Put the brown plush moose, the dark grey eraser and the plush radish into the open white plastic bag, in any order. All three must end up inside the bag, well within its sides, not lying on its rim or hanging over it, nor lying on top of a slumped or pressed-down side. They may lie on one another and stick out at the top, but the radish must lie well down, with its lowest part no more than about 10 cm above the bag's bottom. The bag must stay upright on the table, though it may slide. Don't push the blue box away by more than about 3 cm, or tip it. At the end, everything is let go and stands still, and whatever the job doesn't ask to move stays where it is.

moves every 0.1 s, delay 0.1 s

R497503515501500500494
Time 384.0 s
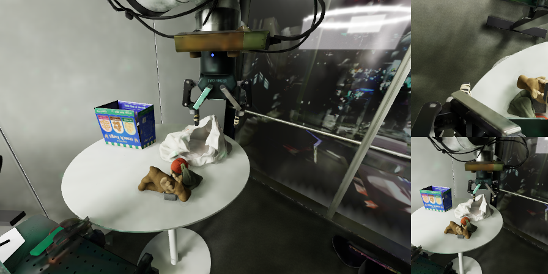C526 R505543339504599487401506515083e422455260

R494506529503499500494
R495506529503499500494
R494507537504500501490
R494507543505500501490
R494507550506500501490
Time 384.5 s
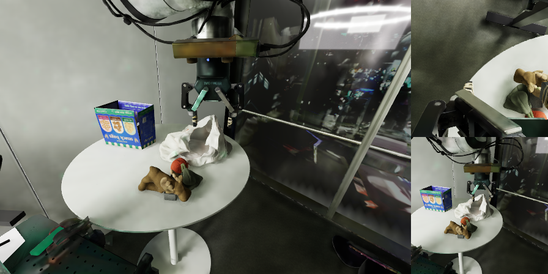C526 R502545346504599489401506512073e424455263

R496505542504500500500
R496505543504501500490
R495506546505501501490
R494506551506500501492
R496505542504501501500
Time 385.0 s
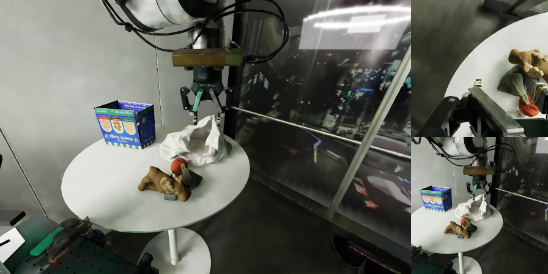C526 R499549362504600496401505510057e427455270

R496506543504501501490
R495506547505501501490
R494507552506500501491
R496505543504500501500
R496505544504500501490
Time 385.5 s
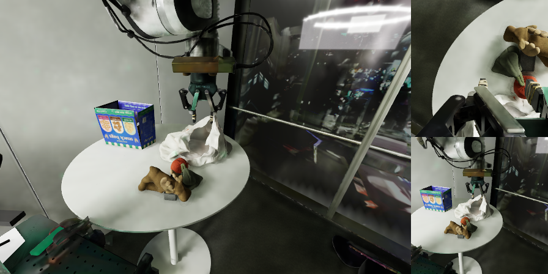C526 R496552377504600500400504509047e430456279

R496506547505500501490
R494506552506500501490
R495505543505501501500
R495506544504501501490
R495506547505501501490
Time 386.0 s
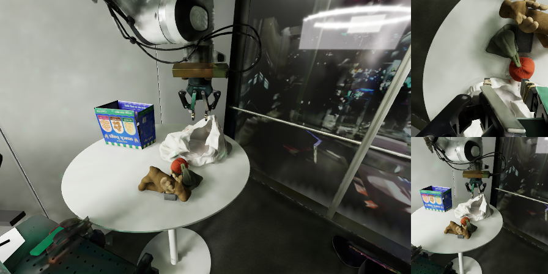C526 R493555390503600505400503507035e432457287

R494507553506500501492
R495506544505500501500
R495507545504500501490
R495507547505501501490
R494507553506501501492
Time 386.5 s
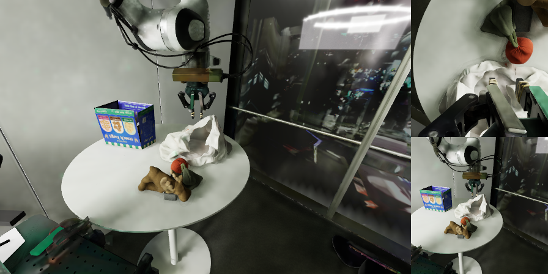C526 R490558404503599510400502506016e434460296

R495505544505501501500
R495506545504500501490
R496505544504500501490
R496505544505501501492
R496505540505501501500
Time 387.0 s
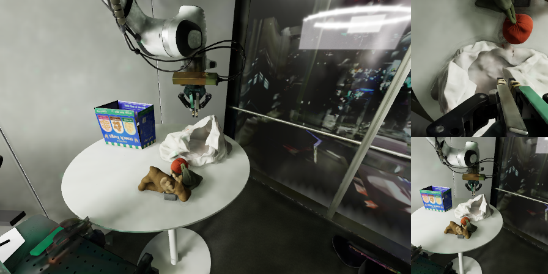C526 R488560417502599514400502504005e436463303

R497504534504501501500
R498502529503501501495
R499501526503501501495
R499500523503501501500
R498500521503501501500
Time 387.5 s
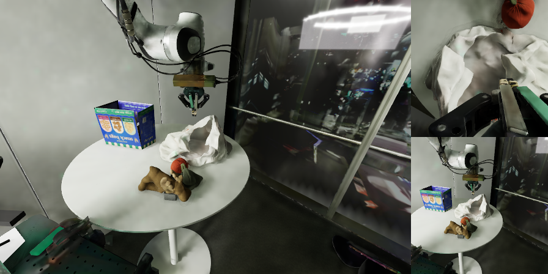C526 R487562426502599516400502503001e437466309

R498500520503501501500
R498500520503501501500
R498500520503501501500
R498500517503501501500
R499499514502502502500
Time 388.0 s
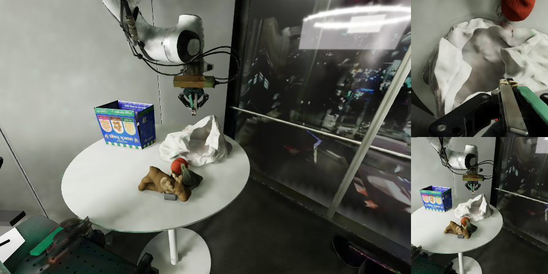C526 R486563429502598518400502503001e437467311

R499499511502502502500
R500498510
R500498509
R500498508
R500498507
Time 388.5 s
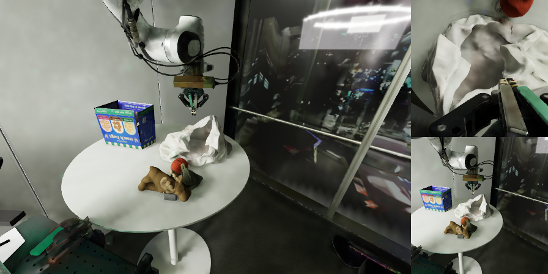C526 R486563431501598519400500504001e438468312

R500499504
R500500502
hold
hold
hold
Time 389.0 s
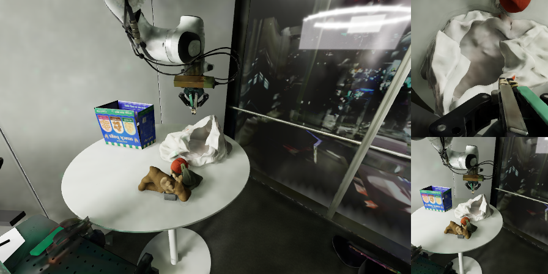C526 R486563433501598520400500504001e438469314

hold
R506501513501502499500
R513502526502504499500
R513502526502504499500
R517505532502505499500
R520506537502506499500
R524506543503506499500
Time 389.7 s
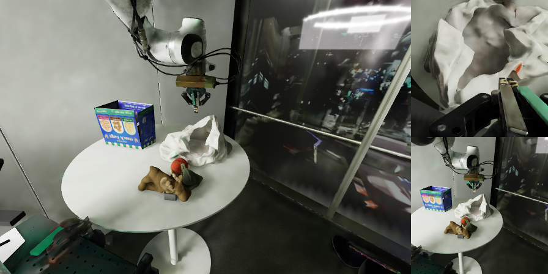C526 R489563441503597522401500510001e440474319

R520505535502505500500
R521505537501505500500
R522504538501506500500
R524503543502507500500
R520503535501505500500
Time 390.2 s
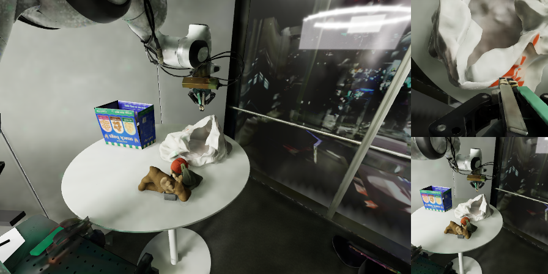C526 R496565455505596526402500518001e444484329

R520511535500506499500
R521518536500507499500
R516515528500505499500
R512524518498504499500
R508530508497504499500
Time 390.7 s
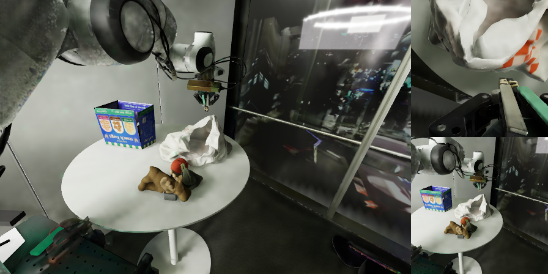C526 R501569465506596527403499525001e448497337

R509529496496504500500
R511525487495503500500
R518508476495502500500
R524494468495501500500
R521488467495500500500
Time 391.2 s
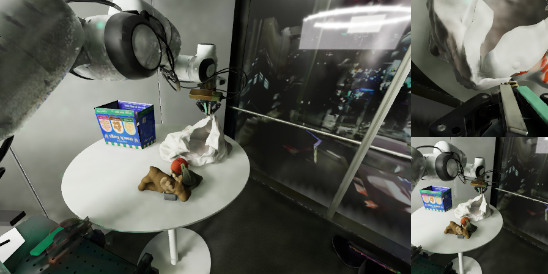C526 R506579463506597523404499530001e450502339

R521484460494498501500
R520483455493496501500
R520483452492495501500
R521487449492495502500
R521492447492495503500
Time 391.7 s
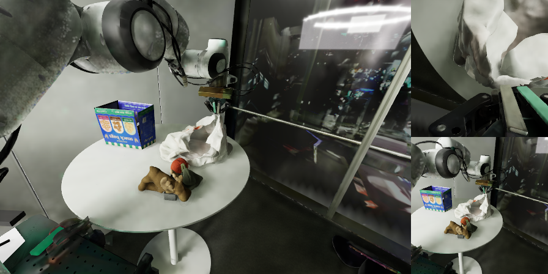C526 R516575452505598518404500529001e454498335

R521496447493495504500
R520501448493495506500
R520505449494494508500
R518506452494494508500
R517508454495494508500
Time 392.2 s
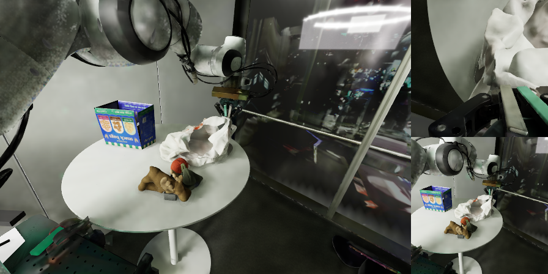C526 R527576436498599511404495526001e459495331

R513509459496494508500
R509509465497494507500
R506507471497494506500
R502505479498495504500
R501504483498496504500
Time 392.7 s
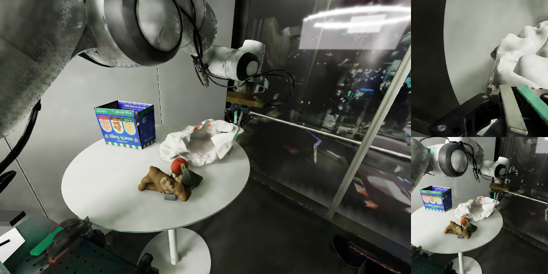C526 R534580424491599507403489523001e464496328

R501504485499496503500
R501504486499496503500
R502504486499496503500
R501503486499497503500
R501503487499497503500
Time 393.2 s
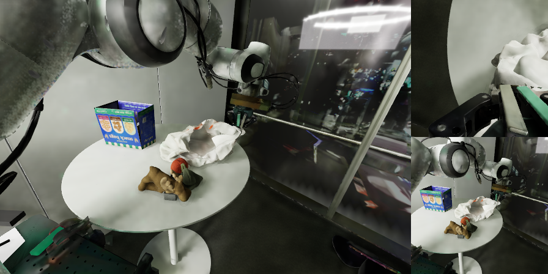C526 R536581421488599507403487521001e465496327

R501503487499497503500
R500502489499497502500
R499502491499497502500
R497501493500497501500
R497500494500497501500
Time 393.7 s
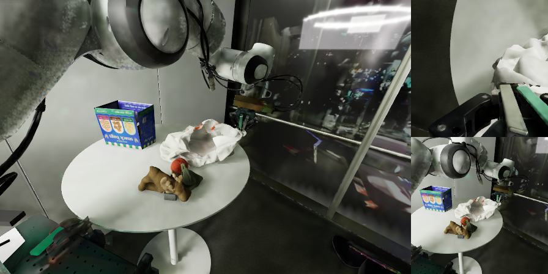C526 R537582419487599506403486521001e466496326

R497500495500497501500
R497499495
R497499495
R497499495
R497498496
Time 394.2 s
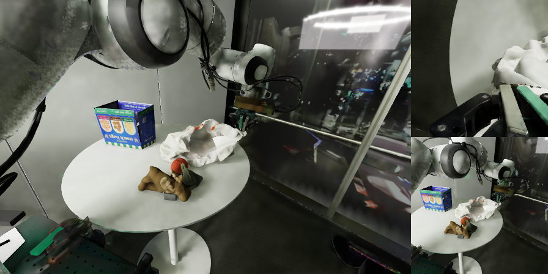C526 R537583418486599506403486519001e466496326

R498497497
R498497498
R499497499
hold
hold
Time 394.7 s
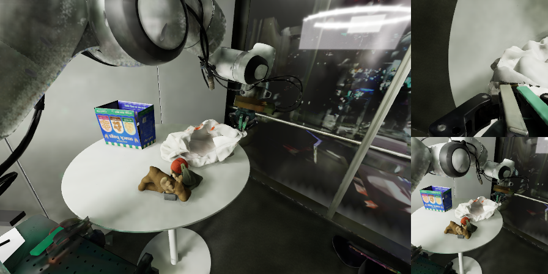C526 R536582417486599506403485518001e466495325

hold
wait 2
R489497510501502500500
R477493518502505499500
R479494517502505499500
R474492522503506497500
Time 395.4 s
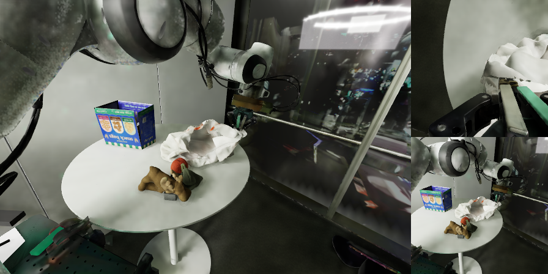C526 R532581420485599507403484519001e464493325

R471492525504507497500
R467491528504508496500
R474494521503507497500
R474497523504505495500
R475500526504503493500
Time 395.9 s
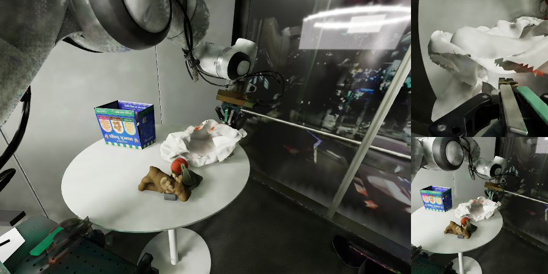C526 R520578430488598512404485523001e458489326

R472502530504502491500
R478502523503502492500
R479509522503502491500
R482515522502502489500
R484518521502501489500
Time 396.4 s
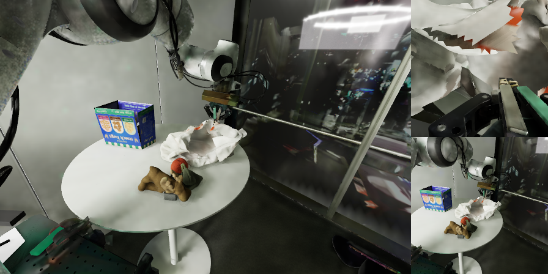C526 R510579439493598518403489522001e453487328

R486523525503502489500
R490526530504502489500
R498522524503503491500
R511515530504502492500
R523507537505502493500
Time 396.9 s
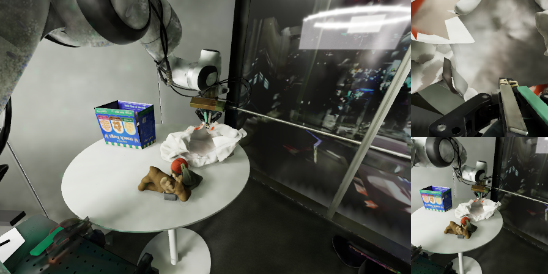C526 R502586447500597523403495522001e449489331

R525502533504502493500
R530497539504502494500
R534495543504502494500
R530497536503502495500
R532498537506502495500
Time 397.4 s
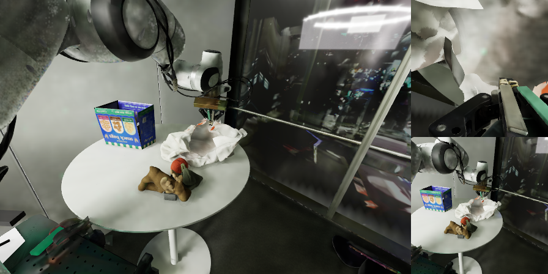C526 R508584457504596529403497523001e451495335

R534498540509502495500
R530499537509501495500
R532499542514501495500
R534500546518500494500
R528502540516500495500
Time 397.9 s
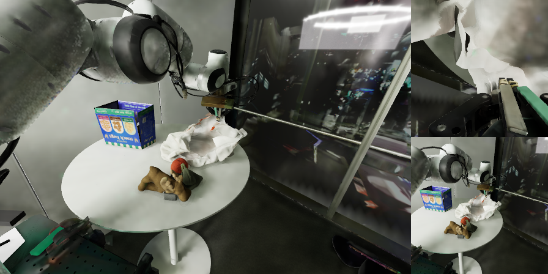C526 R519581468509591540403499525001e456506338

R529504539519499494500
R530504541522499493500
R514509528515497498500
R497516512506494502500
R481518498498492506500
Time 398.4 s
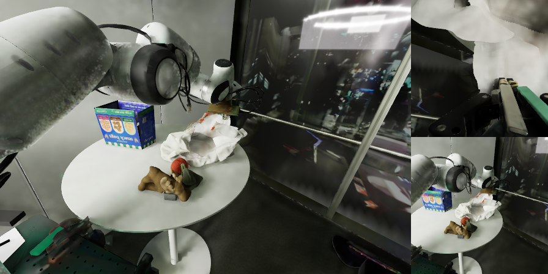C526 R526584476511583555403497523001e460513339

R471516490493490509500
R470515486491491509500
R467515480489491510500
R464515476487490510500
R467514477488491509500
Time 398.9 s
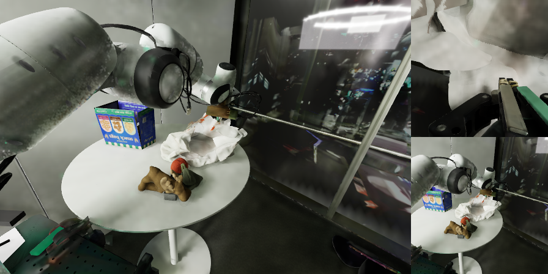C526 R515590471495588547402488514001e461513338

R466514475488491510500
R465516473487490510500
R470515475488491509500
R468514475488492509500
R465513476487492509500
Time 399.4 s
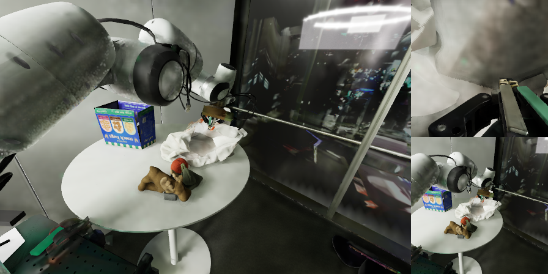C526 R504595464481592533403478507001e461511338

R472509481490494507500
R471502486490496504500
R468497489489498502500
R465488491490499500500
R464480492490500499500
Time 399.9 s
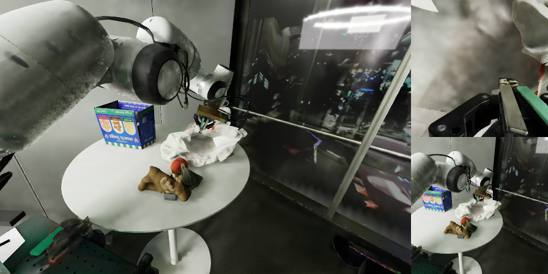C526 R491597457470593520405469503001e459510338

R466477491492501497500
R469476487492501496500
R470478484493502496500
R470480482494502496500
R481469477496502492500
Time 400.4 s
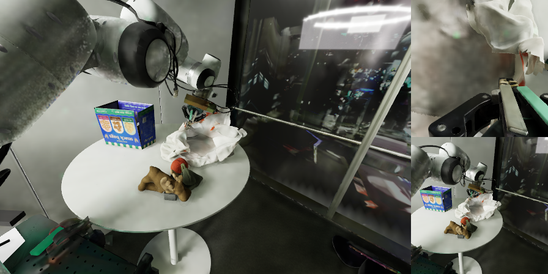C526 R475586457468594515406467503001e453500336

R492458473499503489500
R509449463501504484514
R520445453502505481500
R526457448501505481510
R526471449501505483500
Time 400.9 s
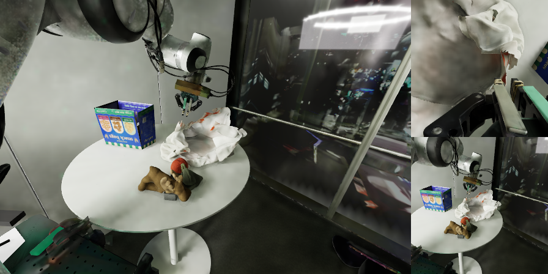C526 R474570449478596517403478504014e447484328

R523484456500505485500
R519492464500505487500
R515496474500504489500
R513496480500503490500
R513496485501503491500
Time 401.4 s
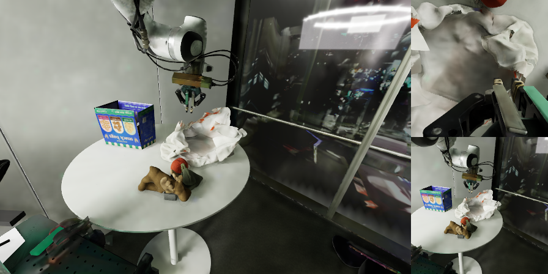C526 R480562435492598518401491506013e442471315

R513496488501503492500
R512495490501503493500
R512495492501503493500
R512495493501503493500
R512495493501503493500
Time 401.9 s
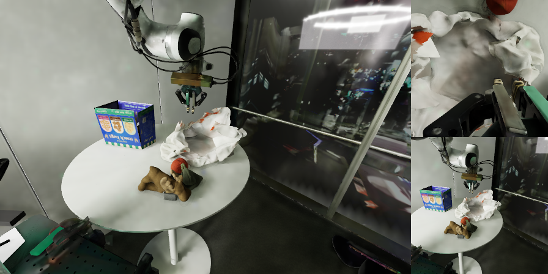C526 R482561431496598519400495507013e440468311

R510496496501503494500
R509496498500503495500
R508497500500503495500
R508498502500502496500
R508498502500502496500
